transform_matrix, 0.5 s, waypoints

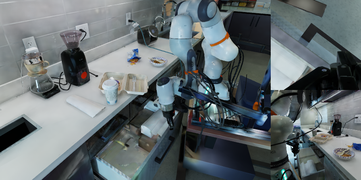R 195 349 -162, -23 -3 -97, -35 93 5, 0. Camera 173 1139 630, 26 -79 -56, -95 -31 0
matrix: -0.908 -0.354 -0.225 0.195 -0.356 0.934 -0.033 0.349 0.222 0.051 -0.974 -0.162; gripper: 0.000

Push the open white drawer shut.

matrix: -0.908 -0.355 -0.223 0.195 -0.357 0.934 -0.032 0.350 0.220 0.050 -0.974 -0.165
